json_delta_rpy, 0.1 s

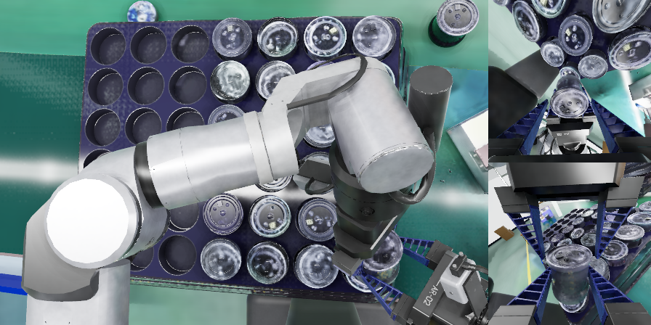R 208 -85 211, 46 83 -32, 73 -56 -39, 63. L 224 -83 240, -49 -7 -87, 72 -59 -36, 87. Camera 299 -1 901, 7 16 -98, 0 -99 -16

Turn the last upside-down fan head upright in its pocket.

{"right": {"grip": 0.48}, "left": {"position": {"x": -0.4, "y": -0.4, "z": -1.2}, "grip": 0.85}}
